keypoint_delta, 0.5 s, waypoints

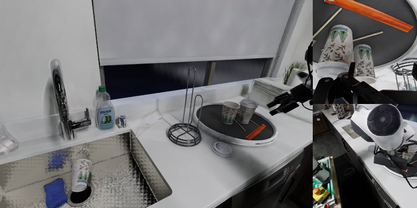R 560 308 659, -57 76 30, -46 1 -89, 84. Camera 462, 2 41 91, 100 -4 0

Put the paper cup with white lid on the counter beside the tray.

R563561546462421538447418546
